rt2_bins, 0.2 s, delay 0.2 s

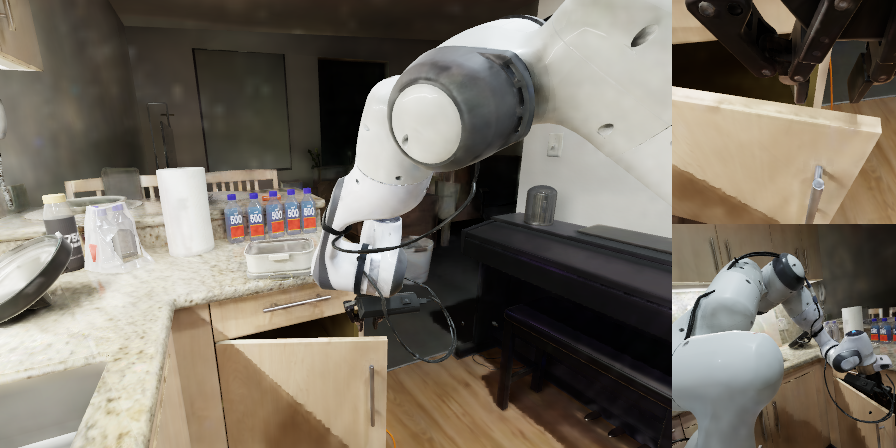R 667 14 -118, 34 -8 -94, -26 -97 -1, 37. Camera 9 418 356, 87 -42 -25, -44 -90 -3

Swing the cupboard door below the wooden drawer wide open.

0 142 121 124 127 129 135 255
